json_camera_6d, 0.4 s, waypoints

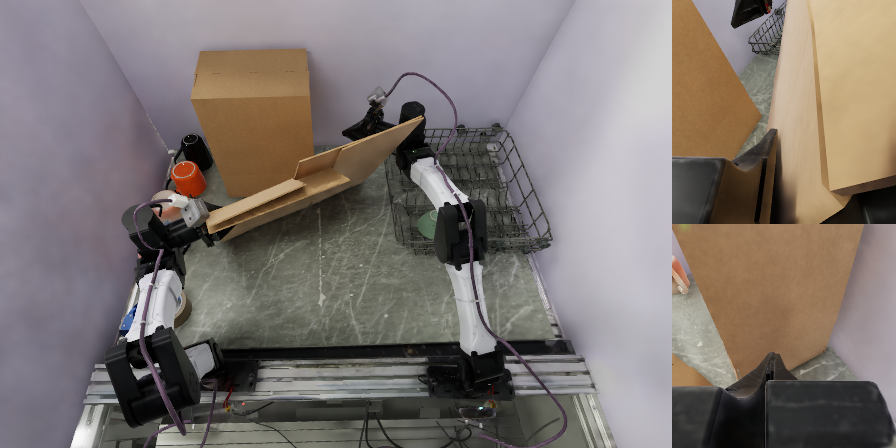R 30 -257 1033, -90 -35 24, 43 -75 51, 0. L -223 -22 845, 87 -42 25, 47 85 -22, 16. Camera 956, 0 -55 -83
{"right": {"position": [0.030, -0.257, 1.033], "rotation": [-0.002, -0.566, -0.825, 0.426, -0.747, 0.511], "gripper": 0.000}, "left": {"position": [-0.223, -0.022, 0.845], "rotation": [0.124, -0.312, -0.942, 0.475, 0.852, -0.219], "gripper": 0.016}}

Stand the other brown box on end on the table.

{"right": {"position": [0.030, -0.257, 1.033], "rotation": [-0.002, -0.566, -0.825, 0.426, -0.747, 0.511], "gripper": 0.000}, "left": {"position": [-0.232, -0.018, 0.855], "rotation": [0.126, -0.312, -0.942, 0.492, 0.844, -0.213], "gripper": 0.014}}
